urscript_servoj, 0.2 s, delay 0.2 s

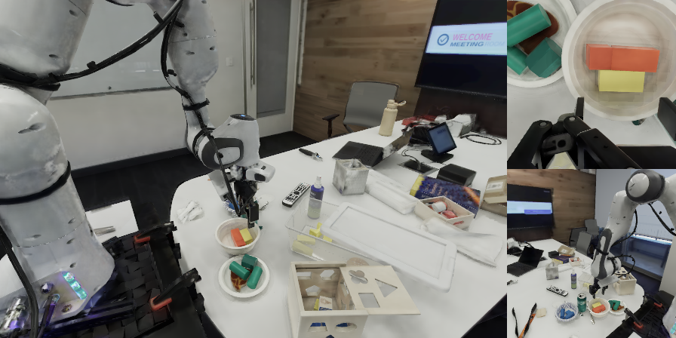R joints 17 33 -6 -140 14 174 6, 451 69 116, 0 -2 -100, 15 99 -2, 72. Camera 133 -493 636, 46 76 -46, 85 -52 0
servoj([0.3023, 0.5817, -0.0963, -2.4509, 0.2459, 3.0284, 0.1134])
rq_move(46)

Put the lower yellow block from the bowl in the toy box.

servoj([0.3000, 0.5984, -0.0687, -2.4390, 0.2641, 3.0305, 0.1312])
rq_move(45)
